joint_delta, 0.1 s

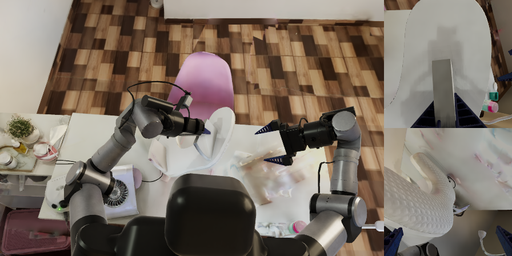R joints -50 -53 4 -56 -103 103 -40, 427 -236 248, 5 78 -62, -70 -42 -58, 103. L joints -56 35 -21 -99 72 77 47, 453 -31 275, 28 -70 -66, -25 -71 66, 14. Camera -45 9 1191, 49 2 -87, 7 -100 2

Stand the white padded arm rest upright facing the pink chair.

R467536533617431513558500 L537498627551621491598486
